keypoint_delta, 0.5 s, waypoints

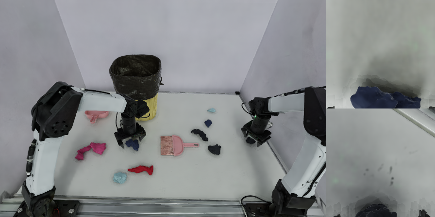R 468 629 496, 17 98 6, 50 -3 -87, 67. L -143 628 472, -4 100 0, 87 4 49, 86. Camera 655, 1 65 76, 100 -2 0

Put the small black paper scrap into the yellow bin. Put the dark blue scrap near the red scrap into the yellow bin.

R497516499498498496490502508 L497516501504497496516503500
